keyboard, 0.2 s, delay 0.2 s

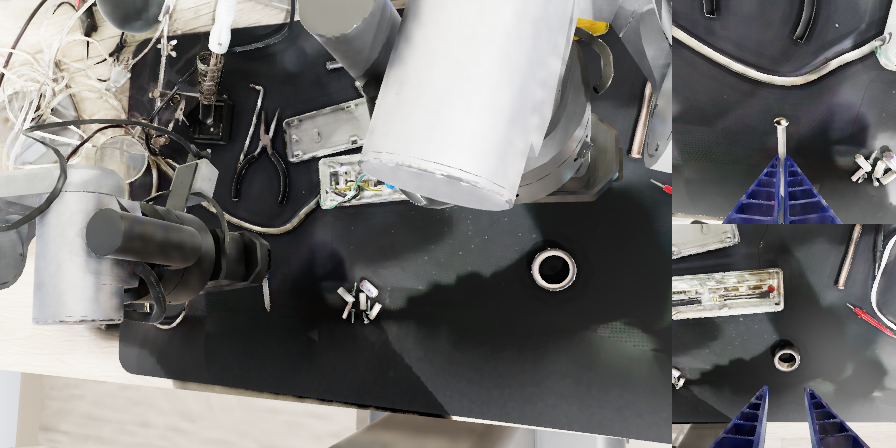R -38 531 84, 0 100 0, 100 0 -3, 31. L -366 648 26, 1 100 0, 99 -1 13, 5. Camera 696, -38 92 11, 92 38 0

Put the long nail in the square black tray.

R> x1 L> a27 r4 s3 q6 x5
